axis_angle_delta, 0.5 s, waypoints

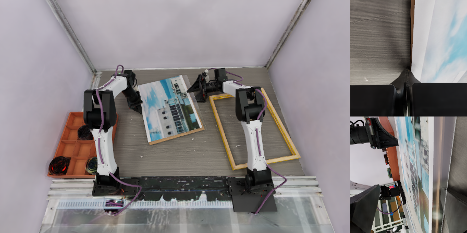R 491 -61 49, 8 95 -29, -2 -29 -96, 86. L 409 230 13, 4 -18 -98, 27 -94 18, 0. Camera -115 14 859, 50 2 -87, 0 -100 -2

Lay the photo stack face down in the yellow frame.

right position: -0.4 0.4 4.6; rotation: 0.75 -0.51 0.42 5.9; gripper: 8.7
left position: 0.2 -0.8 -0.2; rotation: -0.65 0.11 0.75 1.6
